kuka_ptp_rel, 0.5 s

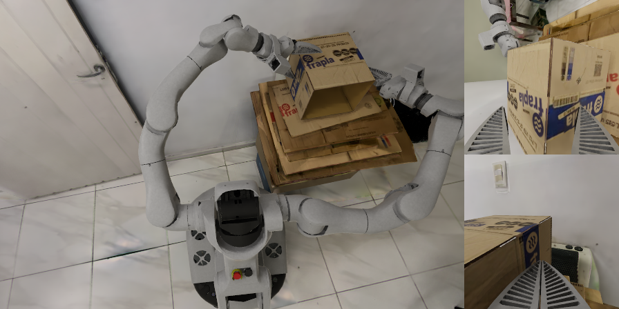R joints -154 -80 127 -71 72 -31 61, 516 -558 1004, 87 44 -23, 45 -90 -1, 0. L joints -75 6 97 -55 -41 -29 -53, 506 -303 1064, 14 -83 -55, -9 54 -84, 120. Camera -195 30 1735, 46 -3 -89, -8 -100 -1

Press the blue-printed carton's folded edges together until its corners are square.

R: PTP_REL {A1 -1.10, A2 2.56, A3 0.07, A4 -4.08, A5 4.26, A6 1.15, A7 -3.20}
